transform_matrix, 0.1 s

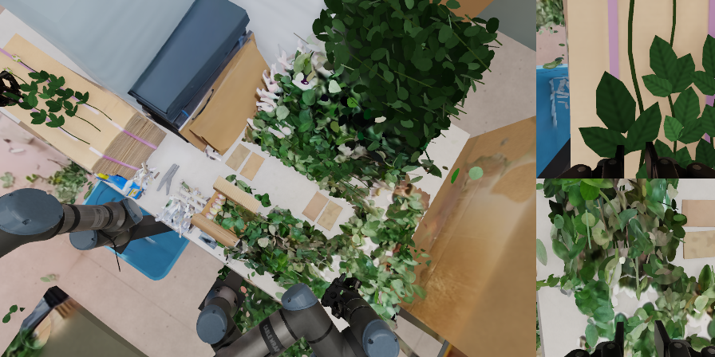R 389 -598 321, 5 3 -100, 100 -3 5, 30. L 328 704 369, -1 2 -100, 100 -2 -1, 21. Camera 485 -245 1186, 10 6 -99, 54 -84 0
right matrix: 0.029 0.998 0.053 0.389 0.999 -0.031 0.033 -0.598 0.034 0.052 -0.998 0.321; gripper: 0.030
left matrix: 0.016 1.000 -0.005 0.328 1.000 -0.016 0.016 0.704 0.016 -0.006 -1.000 0.369; gripper: 0.021

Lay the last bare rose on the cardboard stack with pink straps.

right matrix: 0.029 0.998 0.054 0.389 0.999 -0.031 0.033 -0.598 0.034 0.053 -0.998 0.321; gripper: 0.031
left matrix: 0.016 1.000 -0.003 0.328 1.000 -0.016 0.022 0.747 0.022 -0.004 -1.000 0.333
